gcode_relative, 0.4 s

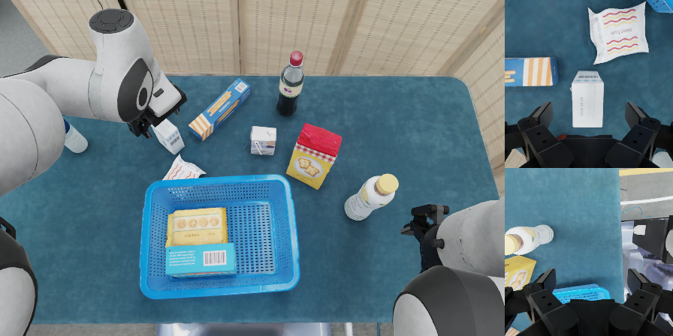R 331 -247 326, 1 0 -100, -100 -2 -1, 85. L 625 268 130, -1 0 -100, -82 58 1, 85. Camera 250 2 855, 36 3 -93, 12 -99 1

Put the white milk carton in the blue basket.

T2 G91 G1 X-0.2 Y-0.2 Z-19.3 A0.0 B0.0 C0.0 S84.5
